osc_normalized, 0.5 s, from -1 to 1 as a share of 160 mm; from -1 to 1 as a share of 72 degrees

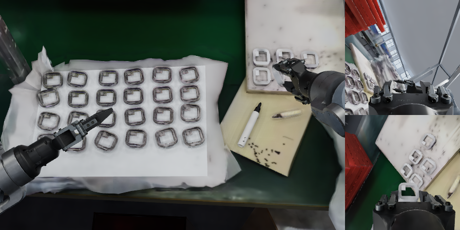R 751 -257 149, 62 27 -74, -55 -53 -65, 43. L 612 105 205, 54 -82 15, -48 -15 87, 59. Camera 228 -42 989, 44 2 -90, 5 -100 0

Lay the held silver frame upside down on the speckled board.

[0.296, -0.526, -0.323, -0.460, -0.222, 0.243, 0.43, -0.432, 0.491, -0.072, 0.000, 0.000, 0.000, -0.14]
